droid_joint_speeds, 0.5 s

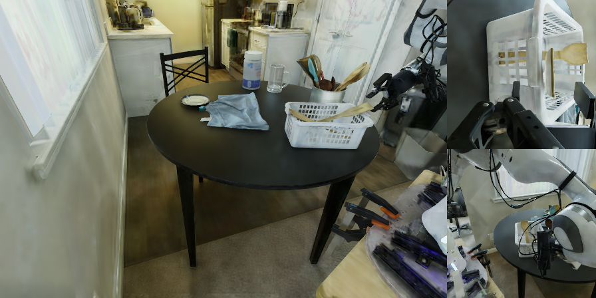R joints -26 38 -39 -106 55 78 -56, 379 -300 143, 25 82 -51, 37 41 83, 61. Camera 74 645 469, 66 -50 -56, -60 -80 1

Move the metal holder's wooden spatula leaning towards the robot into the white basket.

[-0.16, 0.00, 0.02, 0.23, -0.07, -0.18, 0.08, 0.30]
